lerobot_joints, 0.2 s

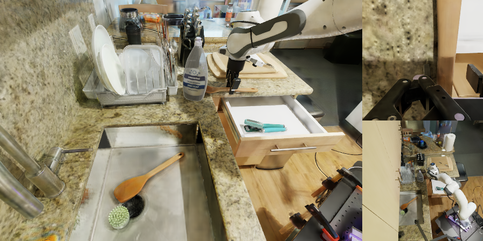R joints 7 49 -14 -75 12 122 -69, 742 -49 186, -1 -1 -100, -86 52 0, 53. Camera 275 599 670, 59 -44 -68, -58 -82 3
{"j1.pos": 6.7, "j2.pos": 48.8, "j3.pos": -14.4, "j4.pos": -74.6, "j5.pos": 12.3, "j6.pos": 121.6, "j7.pos": -69.4, "grip.pos": 60}

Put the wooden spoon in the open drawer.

{"j1.pos": 6.1, "j2.pos": 50.8, "j3.pos": -14.1, "j4.pos": -72.0, "j5.pos": 13.0, "j6.pos": 121.2, "j7.pos": -69.3, "grip.pos": 13}
